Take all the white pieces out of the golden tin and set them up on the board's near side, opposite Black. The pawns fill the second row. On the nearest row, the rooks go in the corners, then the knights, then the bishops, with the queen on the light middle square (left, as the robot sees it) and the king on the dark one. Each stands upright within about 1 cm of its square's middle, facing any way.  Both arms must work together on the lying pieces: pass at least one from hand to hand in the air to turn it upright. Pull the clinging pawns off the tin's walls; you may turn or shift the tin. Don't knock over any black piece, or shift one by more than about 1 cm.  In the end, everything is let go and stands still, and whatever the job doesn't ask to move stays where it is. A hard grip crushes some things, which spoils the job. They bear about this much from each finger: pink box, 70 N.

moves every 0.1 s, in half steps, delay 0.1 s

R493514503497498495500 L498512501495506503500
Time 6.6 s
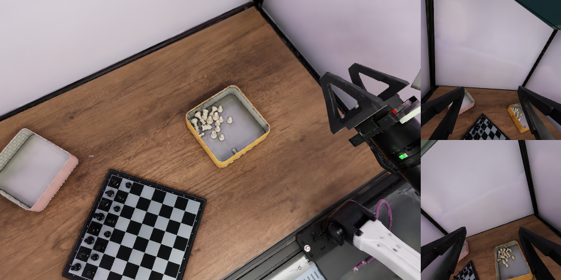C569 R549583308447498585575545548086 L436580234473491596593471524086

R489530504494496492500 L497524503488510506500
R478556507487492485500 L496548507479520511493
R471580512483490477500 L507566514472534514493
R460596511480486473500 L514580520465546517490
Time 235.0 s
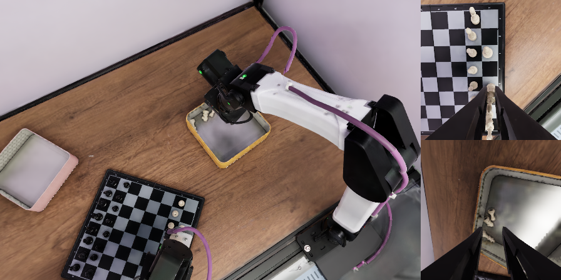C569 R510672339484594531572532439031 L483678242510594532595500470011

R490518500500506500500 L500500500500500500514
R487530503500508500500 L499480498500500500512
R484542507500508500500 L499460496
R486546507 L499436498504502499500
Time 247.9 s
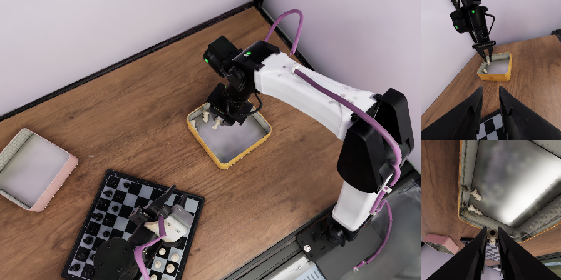C569 R509667324474596492583518448016 L488645275547531583574537444025

R460444406477496536500 L519500517
R456438408477496538500 L517500516
R458440416479498538500 L515498516
R456440418479498538500 L513500515
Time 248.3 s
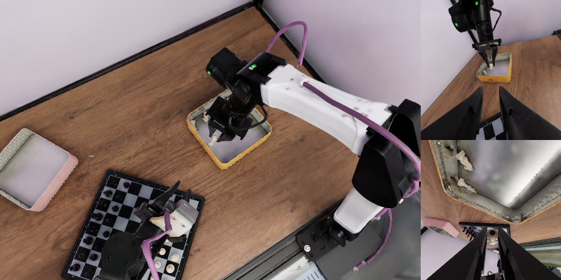C569 R506664311464591480583521448016 L490645277547531583574537444025

R457442422479498536500 L513500513
R460444427482498535500 L514500511
R464446436484498531500 L512500511
R467448447485498527500 L510500509
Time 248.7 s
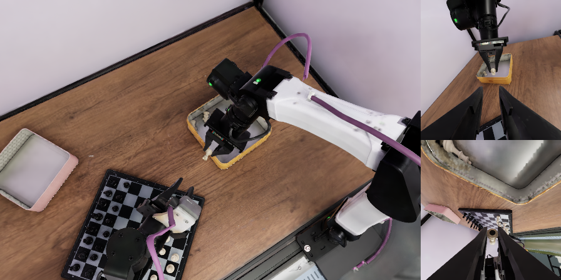C569 R502661301453584471580526447016 L491646279547531583574537444025

R471452456488500526500 L508500508
R474456461489500522500 L509500506
R478460464491500521500 L511500507
R479456466493498519500 L511500507
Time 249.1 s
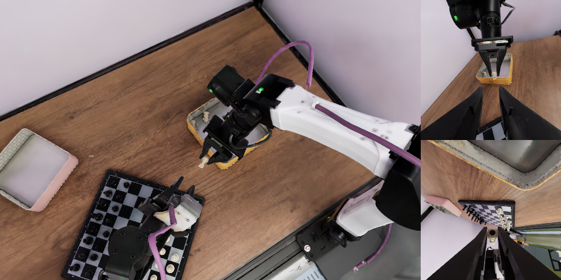C569 R500659296448578466579529445016 L492646280547530583574537444025

R479458468493498519500 L511500507
R481458469494498517500 L509502506
R483462469492498517500 L507502506
R486464474494498515500 L507500506
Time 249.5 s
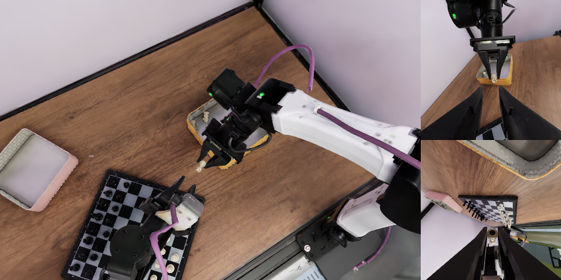C569 R498658293445575464578531445016 L492646280547530583574537444025

R488464481495500513500 L507500504
R490464483497500512500 L505500503
R489464485498500510500 L503498503
R491466486500498510500
